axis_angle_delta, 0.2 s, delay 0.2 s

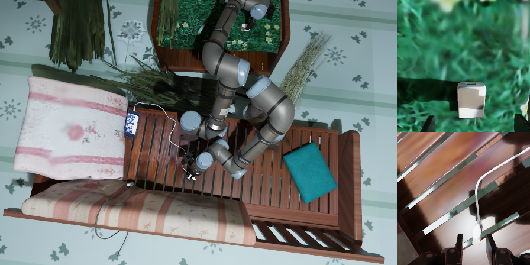R -282 195 72, -14 20 -97, 80 -56 -23, 30. L 645 -28 239, 0 22 -98, -100 0 0, 88. Camera -464 137 1750, 25 3 -97, 12 -99 0

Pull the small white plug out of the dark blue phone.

right rotation: 0.71 0.65 -0.25 0.1; gripper: 3.0
left position: 0.0 7.3 1.1; rotation: -0.10 0.00 0.99 9.8
